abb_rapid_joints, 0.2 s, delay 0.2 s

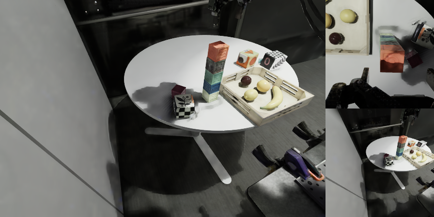R joints 8 6 3 -109 0 115 12, 576 109 347, 0 0 -100, 0 100 0, 87. Camera 141 525 527, 66 -25 -71, -41 -91 -7
MoveAbsJ [7.7,6.1,3.1,-108.9,-0.1,115.0,12.3], vmax, fine, tool0;
g_MoveTo 86.7;

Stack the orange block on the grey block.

Stop;
